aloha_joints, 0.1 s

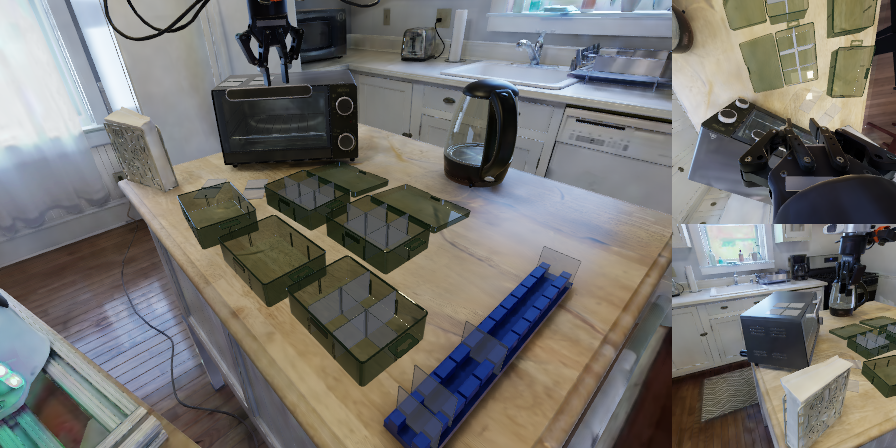R joints -52 16 52 -106 -13 117 -57, 612 -42 247, 4 2 -100, -89 46 -2, 37. Camera 9 -560 384, 71 45 -54, 52 -85 -4
[-0.913, 0.274, 0.910, -1.847, -0.220, 2.038, -1.000, 0.42]

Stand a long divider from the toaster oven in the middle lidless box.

[-0.796, 0.364, 0.890, -1.680, -0.247, 1.925, -0.813, 0.47]
